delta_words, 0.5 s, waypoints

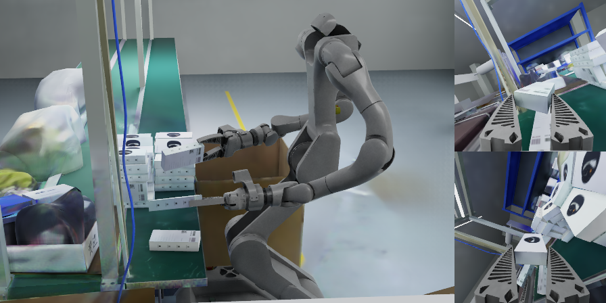R -111 691 1903, -82 1 -58, -19 94 29, 86. L -118 748 1558, -98 1 -20, -18 39 90, 96. Camera 896, 0 34 94, 100 0 0

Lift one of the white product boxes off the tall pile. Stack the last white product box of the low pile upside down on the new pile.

R right 4 down 1 near 21 tipnear 15 ccw 3 tipright 5 close 41 L left 2 down 53 near 17 tipaway 18 ccw 10 tipleft 6 close 40
